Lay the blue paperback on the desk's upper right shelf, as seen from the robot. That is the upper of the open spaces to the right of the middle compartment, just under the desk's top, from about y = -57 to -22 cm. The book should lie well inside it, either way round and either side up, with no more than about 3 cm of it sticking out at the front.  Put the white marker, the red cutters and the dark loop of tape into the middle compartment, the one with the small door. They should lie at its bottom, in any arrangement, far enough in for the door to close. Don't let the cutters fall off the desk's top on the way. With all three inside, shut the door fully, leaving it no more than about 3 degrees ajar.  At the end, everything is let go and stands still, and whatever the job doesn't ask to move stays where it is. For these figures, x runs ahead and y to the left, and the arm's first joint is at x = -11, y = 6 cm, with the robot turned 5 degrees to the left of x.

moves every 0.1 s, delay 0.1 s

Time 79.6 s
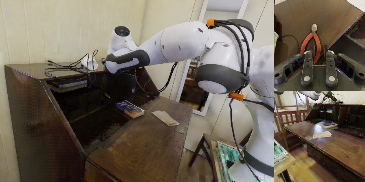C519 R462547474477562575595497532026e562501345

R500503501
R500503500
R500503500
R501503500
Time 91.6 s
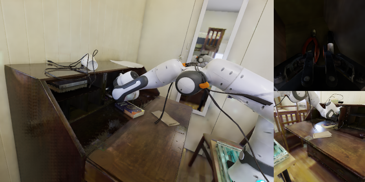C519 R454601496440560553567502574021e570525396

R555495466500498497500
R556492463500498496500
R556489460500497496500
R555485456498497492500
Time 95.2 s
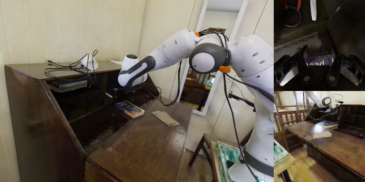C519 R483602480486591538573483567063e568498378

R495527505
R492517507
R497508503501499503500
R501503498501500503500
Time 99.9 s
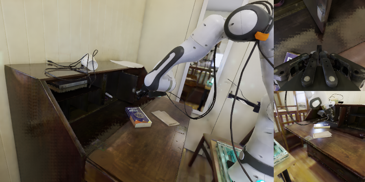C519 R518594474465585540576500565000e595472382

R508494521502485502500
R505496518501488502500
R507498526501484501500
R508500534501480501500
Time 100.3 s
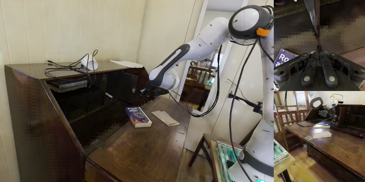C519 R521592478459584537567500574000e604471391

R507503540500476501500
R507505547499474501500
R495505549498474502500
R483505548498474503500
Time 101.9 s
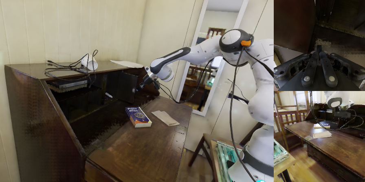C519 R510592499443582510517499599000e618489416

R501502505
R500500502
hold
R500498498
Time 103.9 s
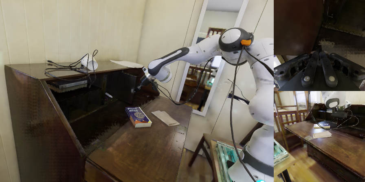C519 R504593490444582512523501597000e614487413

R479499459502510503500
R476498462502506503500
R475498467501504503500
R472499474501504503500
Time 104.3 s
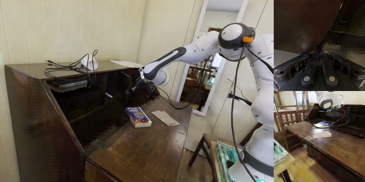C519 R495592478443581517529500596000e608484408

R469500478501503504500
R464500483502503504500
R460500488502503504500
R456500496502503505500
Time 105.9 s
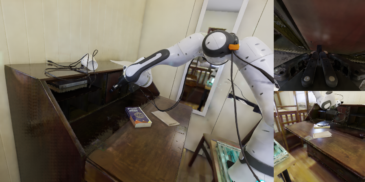C519 R466590474439576521531498595000e589494403

R496510502
R496509502
R497506501
R497503500
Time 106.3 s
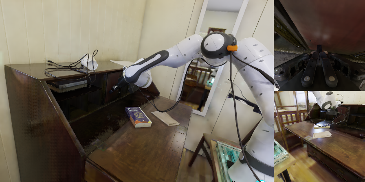C519 R465592475439576521532500595000e588495404

R497499500
R497497500
R497497500
R497497500
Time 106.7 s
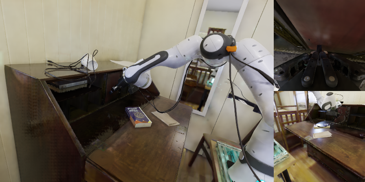C519 R465593475439576520532501595000e588496404

R497497500
R497497500
R497497500
R497497500
R497497500
R518498491500503500540
R539500483499506498540
R552502480497513496540
R562503479495519492540
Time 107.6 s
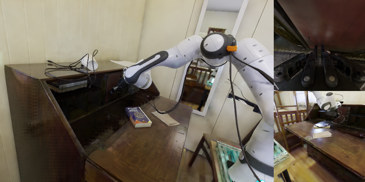C519 R468595473440577521536503593019e588493402

R563501482494524490540
R560498484493526490535
R557497484493527490527
R557500484491527490518
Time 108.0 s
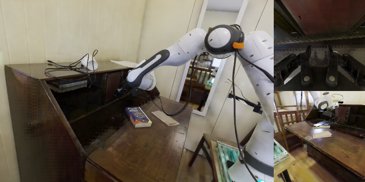C519 R480597470452583528556504583053e585486392

R558502486490528489510
R558504487490528490500
R558505488490528490500
R558506488490528490500
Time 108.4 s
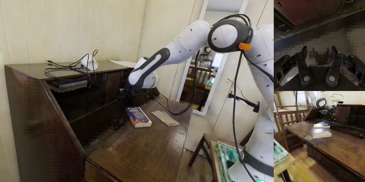C519 R490598468468590531575504565063e581482380

R556506489491526490500
R553506490492524491500
R546504492494519492500
R541504493495515494500
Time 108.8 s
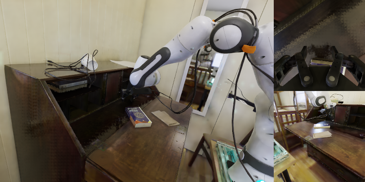C519 R500600466482594530588502547063e579481374

R534502495496510495500
R529502496497507496500
R526501496498505497500
R523500496499503498500
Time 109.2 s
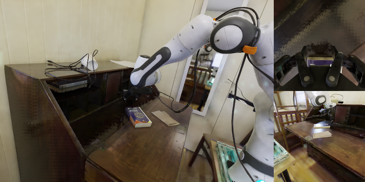C519 R502600466486595529591501541063e579481372

R522500496499503498500
R522500496499503498500
R520500496499502498500
R516500496
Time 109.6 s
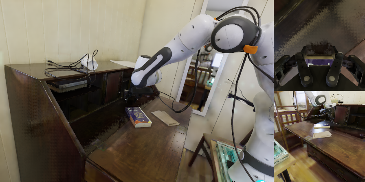C519 R505600466488595529592500539063e580479372

R510500496
R504501498
hold
R498501501
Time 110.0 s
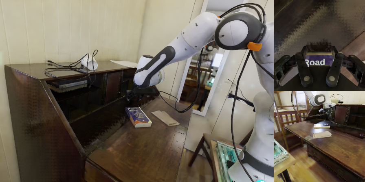C519 R509600465489595528592500539063e581478372

R497502502
R497502502
R497502502
R497502502
R497501502
R498501503
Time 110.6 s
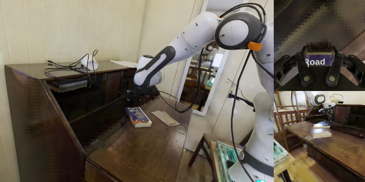C519 R508600464489595528592500539063e582478372

R498501503
R498501503
R498501503
R497500503
R497500502
R498501502
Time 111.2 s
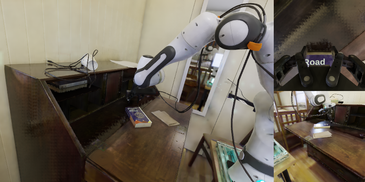C519 R508600464488595528592500539063e581478372

R499501502
hold
hold
hold
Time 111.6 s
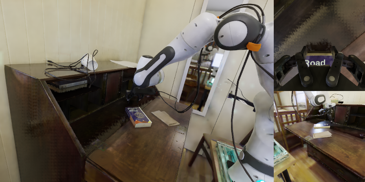C519 R508601465489595528592500539063e581478372

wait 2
R500507501
R499514502
R499521502
R498525503
R497525503
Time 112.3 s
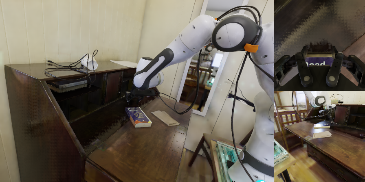C519 R508605466489595528592499539063e580480373

R497523503
R496515502
R496508501
R499502494
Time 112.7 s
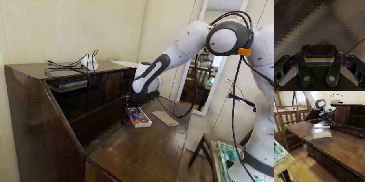C519 R508611466490595529592498539063e577483375

R502500487
R507499481498503501500
R513499476497506501500
R519498470497509501500
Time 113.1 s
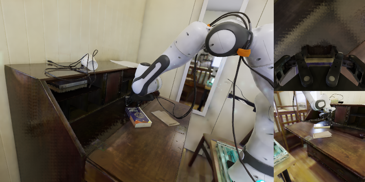C519 R508612465490595529592498538063e577483374

R524496466497510501500
R529494458496512501500
R532495451495513501500
R534496444494514501500
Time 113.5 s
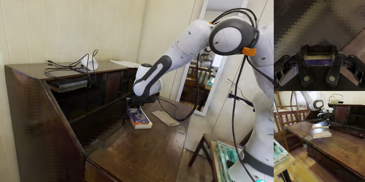C519 R512612460492595529595498531063e577481370

R534496440494514501500
R534496437494514501500
R533496436495514501500
R531496436496513501500
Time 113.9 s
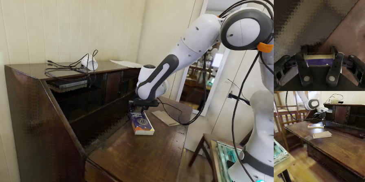C519 R518612447496596527598498520063e580477363

R529496436496512501500
R526497436497509501500
R524497436497507501500
R520497436497504501500
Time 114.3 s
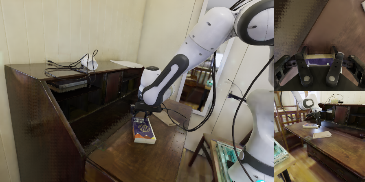C519 R523612432499596526599499510063e583472354

R517497436497501501500
R514497437497497501500
R512497437497495501500
R512497438497493501500
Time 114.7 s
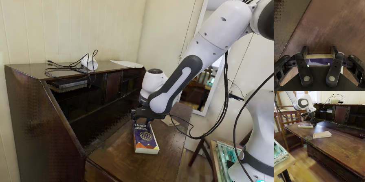C519 R524612416498596527599499511063e587469346

R512497439497492501500
R513497439497491501500
R514498439497490500500
R515499440496489500500
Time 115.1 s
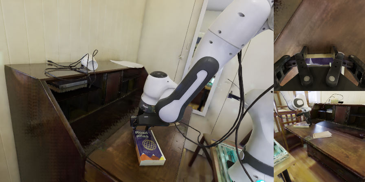C519 R523612399495596527597499523063e592466340

R516499441496489500500e528484499
R517499444496489500500
R518499446496489500500
R520499450496490500500
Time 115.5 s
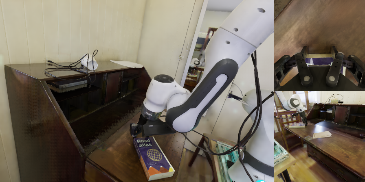C519 R523612386492596526594499534063e596465336

R521500452496492500500
R523500457496494500500
R525501460496496500500
R525501464496498499500
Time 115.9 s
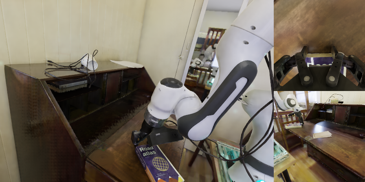C519 R525612373489596525590499543063e601463333

R526501467496500499500
R525501471496501499500
R525502473496501499500
R522502480496502499500
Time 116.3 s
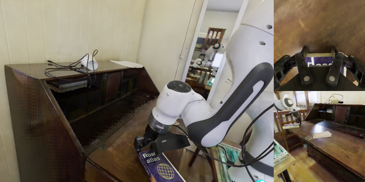C519 R528612366488596526589499545063e604462331

R519502485496502499500
R517502490495502499500
R516502492495502499500
R516502492495502499500
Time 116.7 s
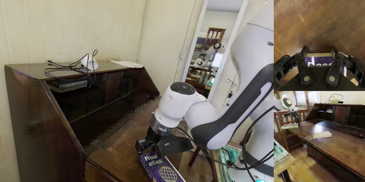C519 R529612364488596526590499544063e605461330

R515502492496501499500
R514502492496501499500
R510501493497501499500
R505500495
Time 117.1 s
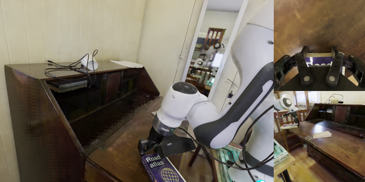C519 R532612362489597522590500543063e607460333

R501500498
hold
R498500502
R498500503
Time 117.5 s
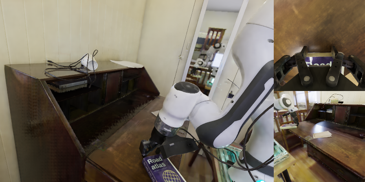C519 R533612361489597521590501543063e608459334

R498500503
R498500503
R498500503
R498500503
R498500503
R498500503
R496487508504498498500
R493473512506497496500
R497460506511494492500
R502454495514492489500
R513463478516490486500
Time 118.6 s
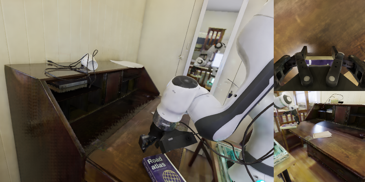C519 R532604365494595530588491547063e614458331

R521473468518489484500e534503463
R525482464521488485500
R527488466523488486500
R528492467523489486500
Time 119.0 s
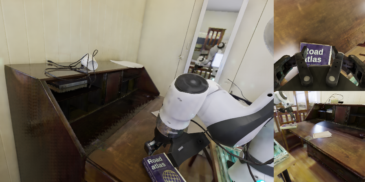C519 R538598355504590543580471553063e621458325

R529494467522489485500
R528494466522489485500
R527495464521489485500
R527496463520489485500
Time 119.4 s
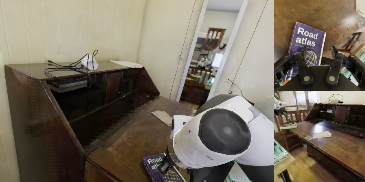C519 R549597343510575566566446552063e627463312

R527497463520490484500
R528499462520491484500
R528500461519491483500
R528501460519490481500
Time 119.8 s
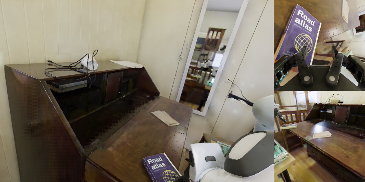C519 R556595333510560580554429546063e630469302

R528502460519490480500
R528503460519491480500
R529503459520491480500
R526506460520492479500
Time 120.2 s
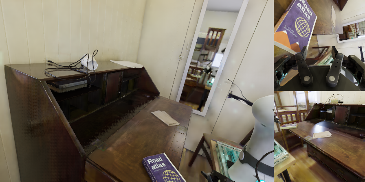C519 R565594322506540591537414535063e635478291

R524509460520492479500e502549463
R506523470519493479500e492559461
R488535479519493480500
R468544492518494481500
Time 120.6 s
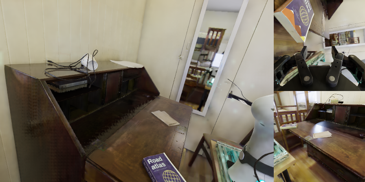C519 R571597310500518598519403518063e636493281

R455549500518494482500
R458545503515496484500
R465538502512497487500
R479525498508499490500
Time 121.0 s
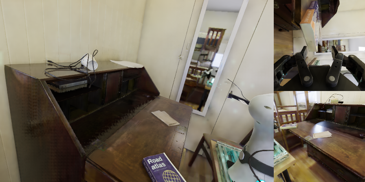C519 R560608311495505600508400505063e631509273

R490513495505500492500
R498506493502501493500
R501502494500501494500
R502502496500501494500
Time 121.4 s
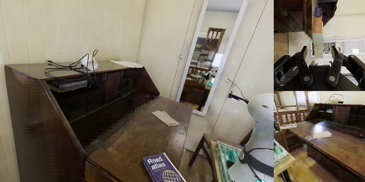C519 R556612311493499600505400500063e628519271

R502502498500502494500
R502502499500502495500e492497502
R502502500499502496500
hold
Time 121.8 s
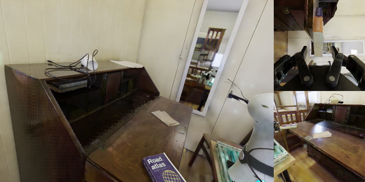C519 R556612310494499600501400499063e628519271

hold
hold
R502498499
R502498499
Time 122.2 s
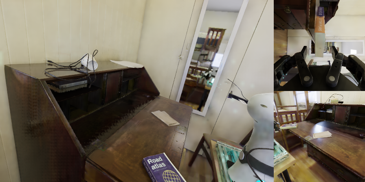C519 R556613311495500600499400500063e626519271

R502499500
hold
R501500502
R500500503
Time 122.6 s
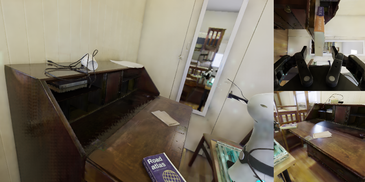C519 R556613310495500600499400500063e626518271

R500500503
R500500511
R499500518
R499500525
R497502528
R496503528498498502500
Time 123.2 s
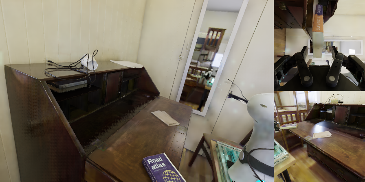C519 R557612315496498600498400498063e626517271

R495503528497498502500
R495503519497498503500
R496502511497498503500
R496502504497498503500
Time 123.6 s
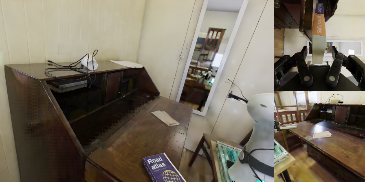C519 R557612322496497600497400497063e625516272

R495502501497498503500
R495503500497498503460
R495503501497498503460
R496502501498499502460
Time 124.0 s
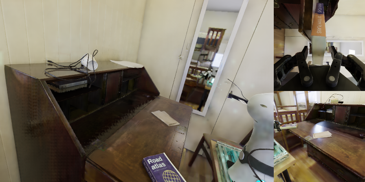C519 R556612322495498600498400498055e625515272

R498500501499499502460
R499500500499499501460
R500500499500500501467
R500500499500500500470
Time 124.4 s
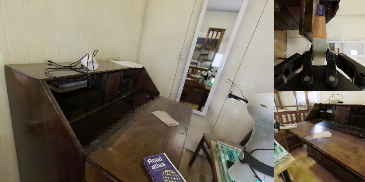C519 R556613323494500600500400500030e626515272

R500500499500500500470
R500500500500500500470
hold
R500485502
R500469504
R500454511
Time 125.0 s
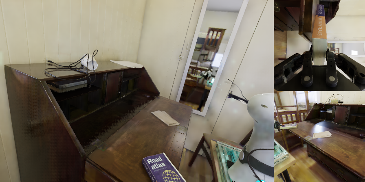C519 R555611323494500600501400500030e627512273

R500444517
R500447535
R500454550500500496490
R499465565500499496490e494452523
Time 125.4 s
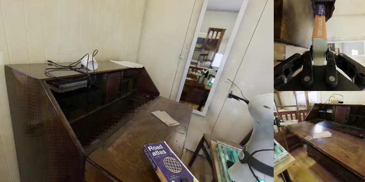C519 R553597329494500600504400500030e629503276

R499473574501498496490e490458523
R499477577501498497490
R498480578
R497480577500498499490
